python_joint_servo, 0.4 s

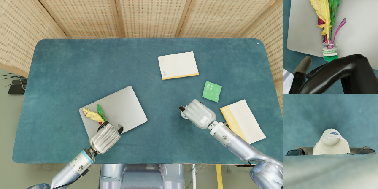R joints 36 -70 18 -88 -92 30 -36, 423 -207 95, 8 -6 -100, 55 83 0, 65, tips -13 84 126, -29 142 145, -33 74 91, -46 78 77, -59 77 63. L joints -35 -81 0 -104 84 55 62, 327 163 84, 8 6 -100, 66 -75 1, 80, tips 8 88 123, 17 155 133, 34 86 85, 42 90 62, 55 91 47. Camera 344 14 721, 25 1 -97, 2 -100 -1
right.servo_j([0.636, -1.230, 0.316, -1.544, -1.599, 0.520, -0.631])
right.gripper.move(0.065)
right.move_thumb(-0.013, 0.084, 0.126)
right.move_index(-0.029, 0.142, 0.145)
right.move_middle(-0.033, 0.074, 0.091)
right.move_ring(-0.046, 0.078, 0.077)
right.move_little(-0.059, 0.077, 0.063)
left.servo_j([-0.611, -1.414, -0.003, -1.811, 1.466, 0.964, 1.078])
left.gripper.move(0.080)
left.move_thumb(0.008, 0.088, 0.123)
left.move_index(0.017, 0.155, 0.133)
left.move_middle(0.034, 0.086, 0.085)
left.move_ring(0.042, 0.090, 0.062)
left.move_little(0.055, 0.091, 0.047)

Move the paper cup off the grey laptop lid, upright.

right.servo_j([0.636, -1.304, 0.286, -1.460, -1.646, 0.553, -0.601])
right.gripper.move(0.063)
left.gripper.move(0.076)
left.move_thumb(0.008, 0.087, 0.124)
